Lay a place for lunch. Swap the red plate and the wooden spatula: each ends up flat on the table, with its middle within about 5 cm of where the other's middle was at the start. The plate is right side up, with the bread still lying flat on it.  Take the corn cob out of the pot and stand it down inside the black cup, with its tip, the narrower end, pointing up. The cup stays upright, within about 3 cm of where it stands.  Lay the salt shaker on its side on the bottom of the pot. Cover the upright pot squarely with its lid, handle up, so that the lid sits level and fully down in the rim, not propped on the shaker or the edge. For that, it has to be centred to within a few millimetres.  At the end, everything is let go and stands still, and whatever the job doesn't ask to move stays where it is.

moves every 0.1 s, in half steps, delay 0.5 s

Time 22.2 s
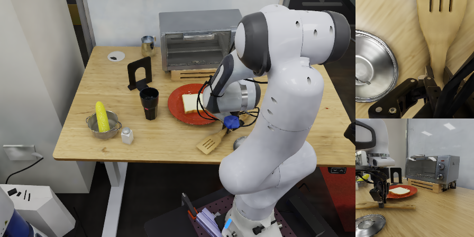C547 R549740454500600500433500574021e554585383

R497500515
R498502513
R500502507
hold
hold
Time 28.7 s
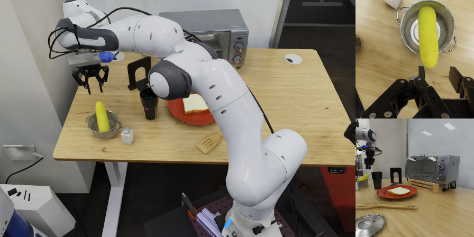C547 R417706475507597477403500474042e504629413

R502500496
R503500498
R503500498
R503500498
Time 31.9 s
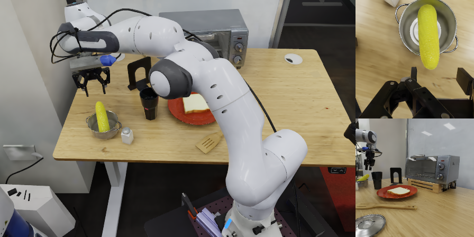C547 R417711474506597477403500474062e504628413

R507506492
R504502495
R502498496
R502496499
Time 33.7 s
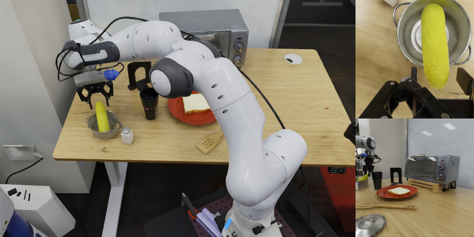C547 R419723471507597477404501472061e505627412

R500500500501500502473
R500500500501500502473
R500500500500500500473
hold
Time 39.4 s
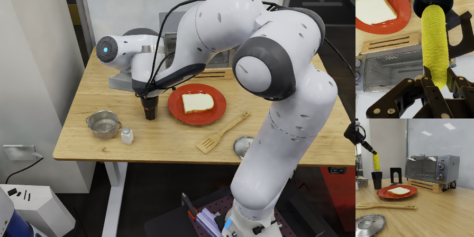C547 R470677478521570569404502527027e545583371

R499566494
R500556493
R500550493
R500544493
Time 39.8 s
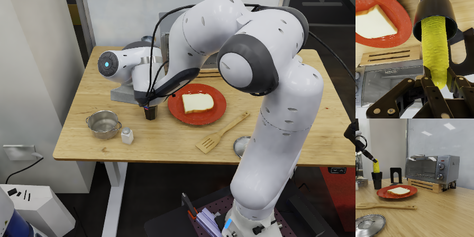C547 R470692478522572566404504527027e539585376

R503538494
R503530494
R503524494
R500516493
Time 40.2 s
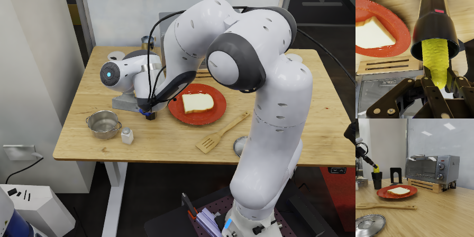C547 R469702478522572566404504527027e535587380

R500512493
R500508493
R500506493
R500506493
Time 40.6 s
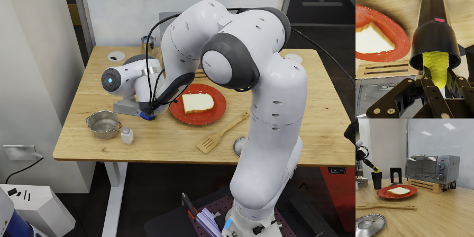C547 R470706478522572566404504527027e533588382

R500506493
R503506494
R504504495
R505502497
R503498498
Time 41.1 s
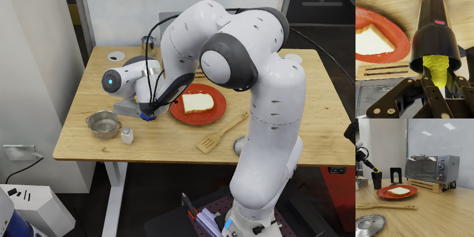C547 R469707478521572566404504527027e533588382

R503496498
R502496499
R502494499
R502494499
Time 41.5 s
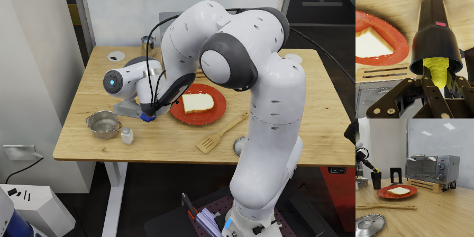C547 R469708477520573565404503527027e533588382

R502494499
R502496499
hold
hold
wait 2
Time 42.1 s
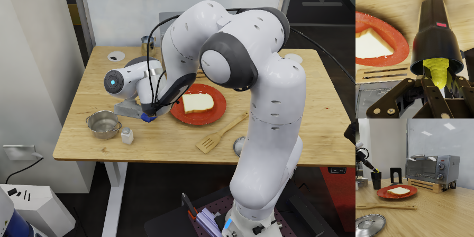C547 R470708477520573565404502526027e533588382

R500500500500500500515
R500500500500500500515
R500500500500500500515
R500500500500500500508
hold
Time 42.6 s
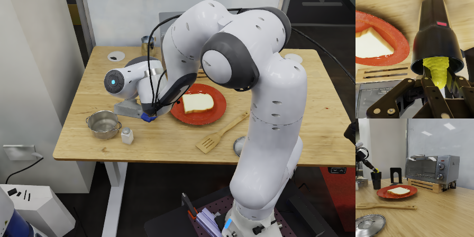C547 R470708477520573565404502527027e533588382

hold
hold
hold
hold
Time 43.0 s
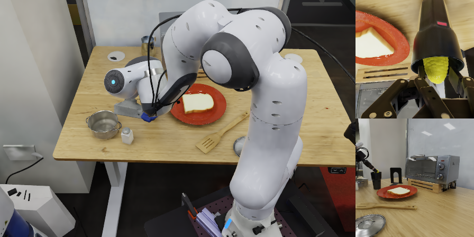C547 R470708477520573565404502527042e533588382

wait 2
R498480492
R496462486
R491444468494490497500
R491432452485480495500
R490456439476462491500
R488484431469446490500
R489512430466432490500
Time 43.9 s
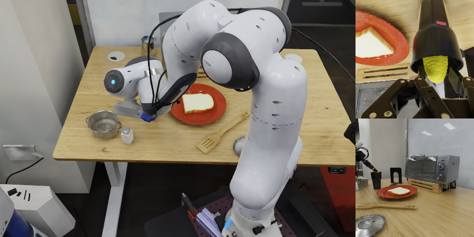C547 R469707477519573566404502526042e534587381

R493530432467426491500
R494536439471424494500
R494536441475422496500
R492534442481420499500
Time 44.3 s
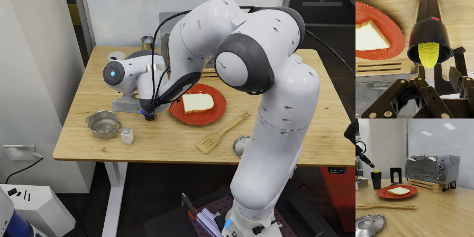C547 R466699470510577562401506510042e540585376

R489532444485420502500
R490530446491420505500
R488530447496420509500
R485532446503418512500
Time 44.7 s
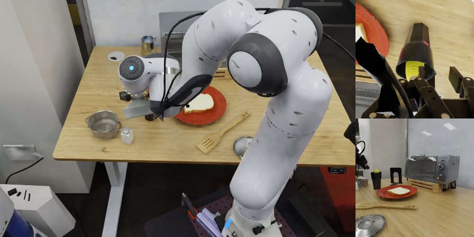C547 R463704460491586550405507470042e545583374

R483534443506416515500
R483536443509414516500e570524605
R487540441511412519500e588534632
R489546442508416518500e591540637
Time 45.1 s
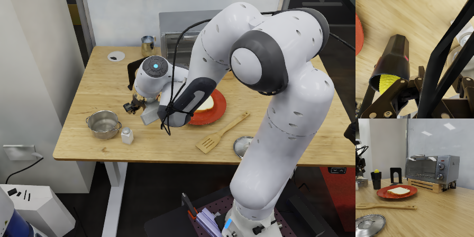C547 R461708453473589537421502438042e547583374

R492556438507420517500e589546642
R494562439504432514500e574544633
R497566444501444509500e558542617
R498560453499458505500e542536596
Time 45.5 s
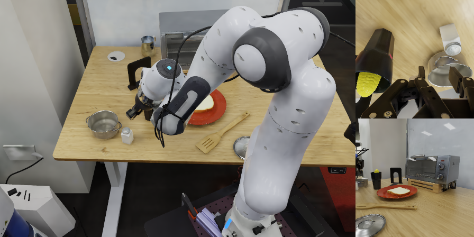C547 R458708448460586531440501420042e550583377

R497544467498472504500e528528569
R493518488499486505500
R491498508503494505500
R490488519505498504500
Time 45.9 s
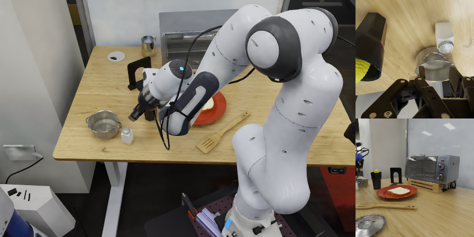C547 R458710444449583524460502409042e557585385

R493488525
R495488524
R494488522
R494490517
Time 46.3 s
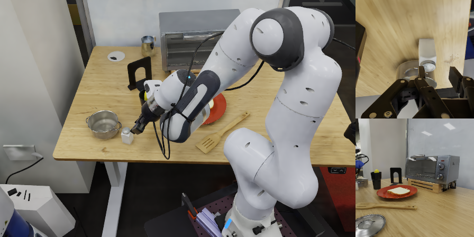C547 R458717438446583515471499404042e560588393

R495492512
R497496506
hold
hold
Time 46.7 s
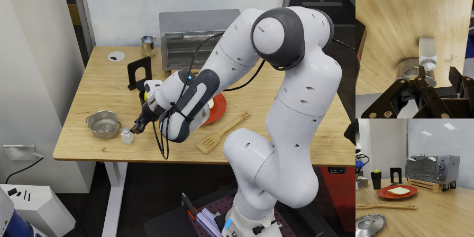C547 R458716439445582516471500404042e560589394

hold
hold
R491520501499500498521
R483538503499500498521
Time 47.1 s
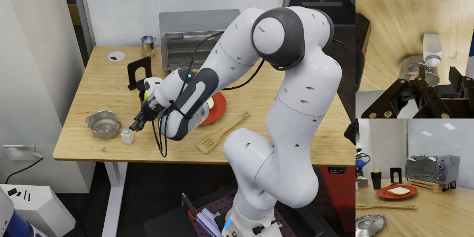C547 R457715441445581518471501404042e560589394

R469560506500500500518
R458570508501498502508
R455572510
R453570511
R461554513
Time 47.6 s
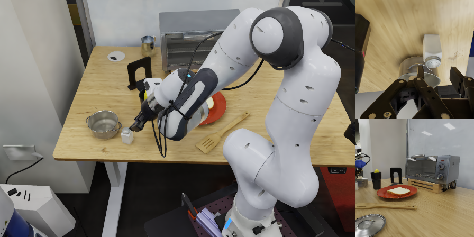C547 R457717441445582517471500404049e559590396

R468540516
R476522518
R479512519
R483500519503502505500
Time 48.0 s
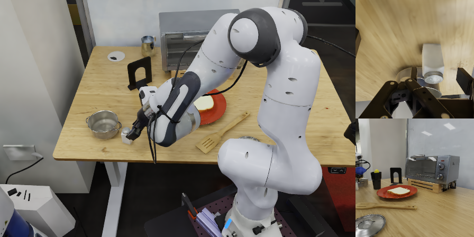C547 R453727441446583517471501404062e549594403

R486494515503502505500
R487488514503502505500
R490486515505502504500
R490486515505502504500
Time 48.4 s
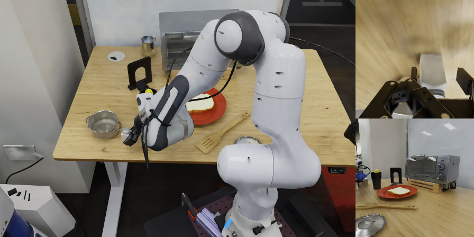C547 R450735441447583515472499404062e543599410

R492486514505502504500
R493490511
R494492506
R497496502
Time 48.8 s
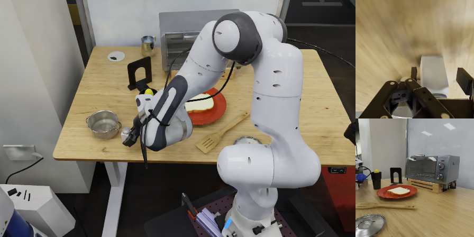C547 R449736441446583514472499404062e543601412

hold
hold
hold
hold
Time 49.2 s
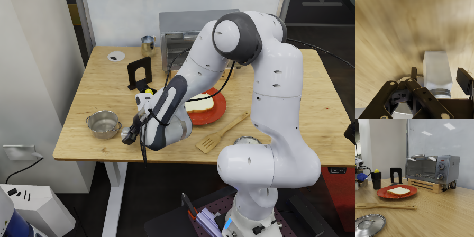C547 R448735443445582516471500404062e542601412

R500500500500500500460
R500500500500500500460
R500500500500500500460
R500500500500500500460
R500500500500500500462
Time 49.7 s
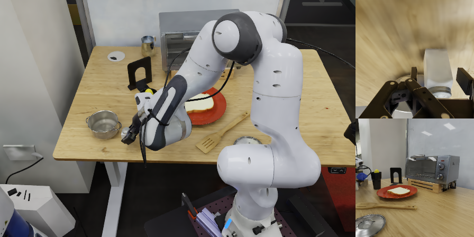C547 R448734443445582517471500404062e542601412

R502500499500500500466
R502500499500500500466
R502500499500500500466
hold
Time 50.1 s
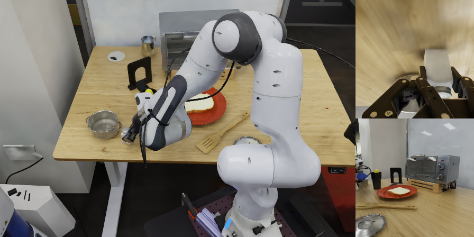C547 R448734443445582517471500404034e542601412

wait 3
R502480499
R502460499
R500416500506492490490
R504382500513484479490
R511368503525472460490
R522386506530474455490
R535424505531476450490
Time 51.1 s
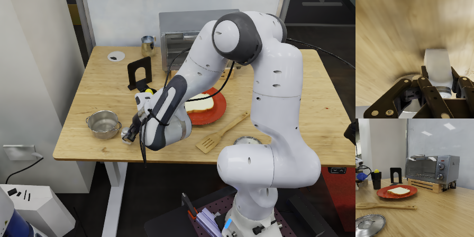C547 R447734443444581517471500404034e544599409

R532452511531474445490
R533482513522478450490
R518478524525474447490
R496480537526466441490
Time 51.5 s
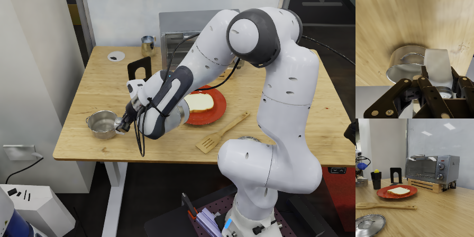C547 R442714443446583516484509402034e548591397

R476476546527460436490
R452486558529454430490
R436498560531450426490
R433528560530448420490
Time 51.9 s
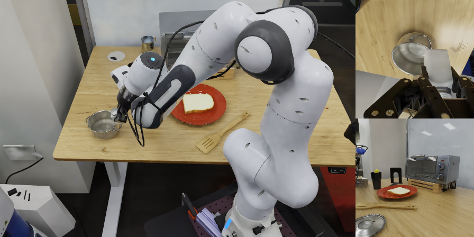C547 R443706443459589521500523403034e547585382

R444556563526450418490
R461582560519452417490
R471594558513454419490
R486600547508460426490
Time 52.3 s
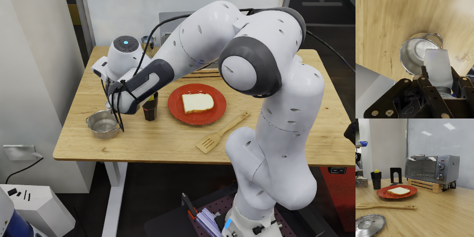C547 R437699448475594523527530409034e536585373

R495600540505464432490
R506588531503474445490e414586522
R515572526502482455490e438568524
R520548523500492468490
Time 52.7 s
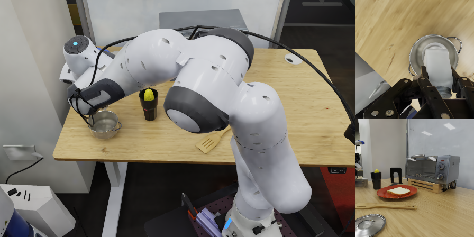C547 R425703454503594534565524428034e510597362

R524530521499498478490
R526520517498502485490
R526518513499504487490
R528520509499504487490
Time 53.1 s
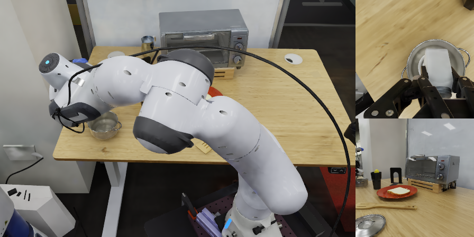C547 R422713456518591538580509441034e497607361

R530522508499504487490
R523522508498504489490
R514516508500504493490
R505508504
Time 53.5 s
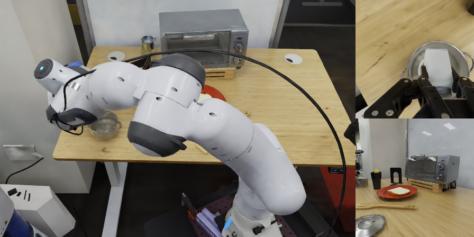C547 R421715458521589539583505444034e493611362

hold
R498498497
R498498497
hold
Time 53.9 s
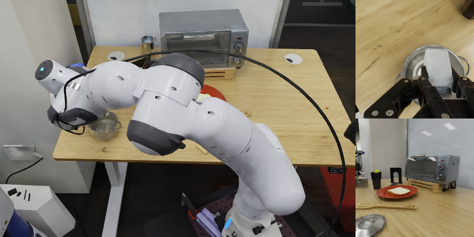C547 R425717459526589538582500443034e493611363

hold
hold
hold
hold
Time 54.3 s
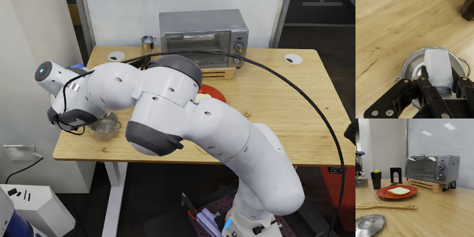C547 R425718459528588538582499443034e492613364

hold
hold
hold
hold
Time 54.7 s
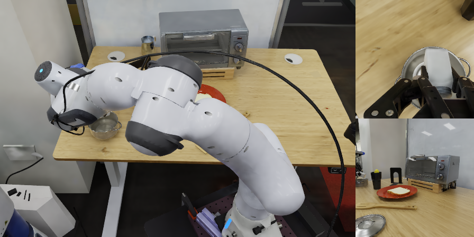C547 R425718459528588538582499442034e492613364

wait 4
R504516500
R503532498
R503550498
R497566499
R493574500
R489576502
R488564503499500505490
R487552505497500506490
R487540505495500507490
R486530504496500509490
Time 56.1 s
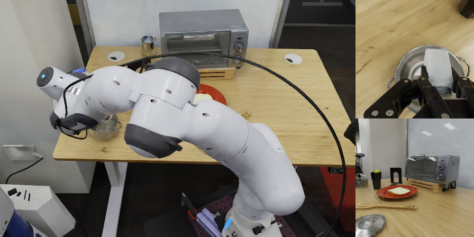C547 R427723458529587538582498442034e491614364

R484522505496500509490
R485518502495500507490
R487518501495502507490
R487516501495502507490
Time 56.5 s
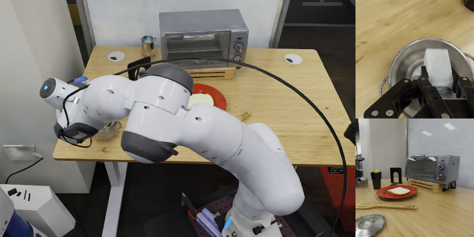C547 R427731458530587540582497443034e488618363

R488516503497500506490
R489514504497500506490
R491510505
R495504503
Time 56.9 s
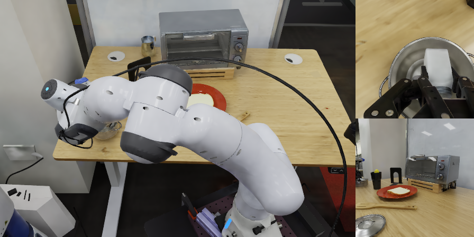C547 R427732458530587540582498443034e488618364

R495500503
R496498500
R496498500
hold
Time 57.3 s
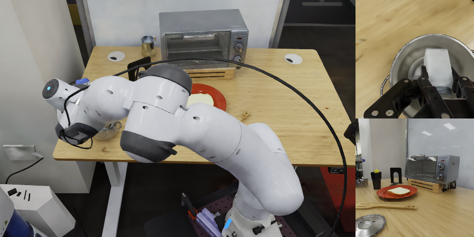C547 R426734458528588538581500442034e487619364

hold
hold
hold
hold
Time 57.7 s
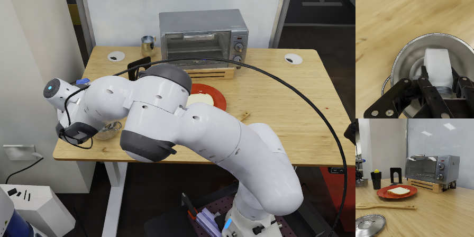C547 R426734458527589538581500442034e487619365

R502500499501500497514
R502498499501500497509
R502498499499500498509
hold
R504498500
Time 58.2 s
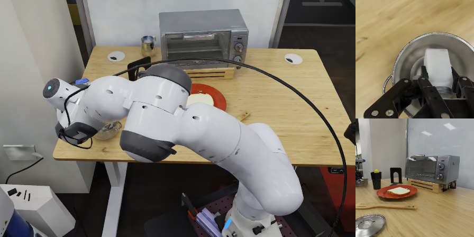C547 R425734458527589538582500442034e487619365

R503498498
hold
hold
hold
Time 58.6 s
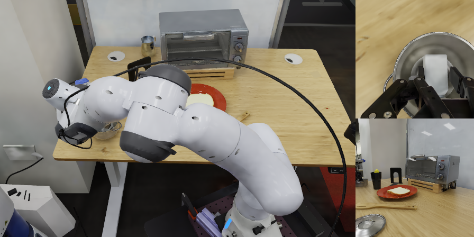C547 R425734458527589538582500443043e487619365

hold
hold
R499478498
R497456495
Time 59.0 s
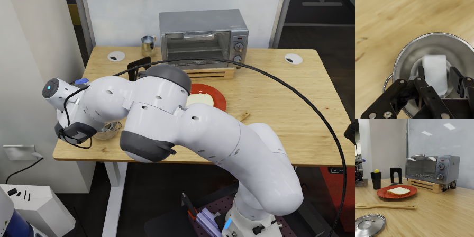C547 R425734458527588538582499443043e487619365

R517430490498498501500
R541410483495498503500
R600426472489494504500
R652454463482490506500
R692482453476488507500
R708502444474486511500e668362535
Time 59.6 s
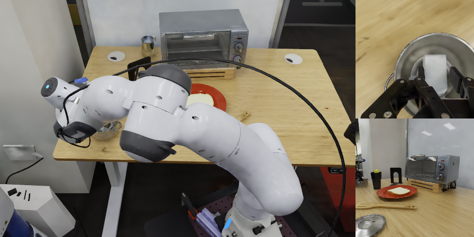C547 R425732458528589537582499442043e488618365

R709508434470484513500e689370548
R704510426470482515500
R695508422468480521500
R690508420469480523500
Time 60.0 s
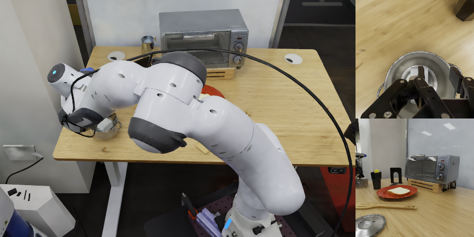C547 R439722459527590533583496444043e498606365

R683510417467480524500
R674512413467480526500
R667512413466480529500
R660510412467480531500
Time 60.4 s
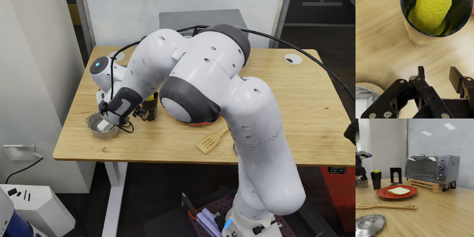C547 R470723457525594525585491449043e519592371

R658506413468480532500
R653504416470480531500e759550440
R647504419472480532500e733564411
R644504426476480530500
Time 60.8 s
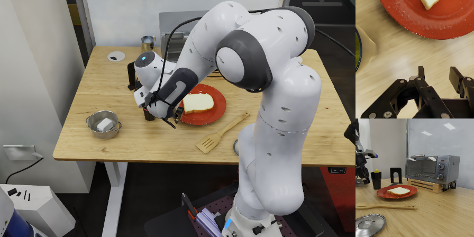C547 R497723453522596516588487455043e545585377

R640506430478480529500
R636508435479480528500
R618508444484480528500
R601510451486482524500
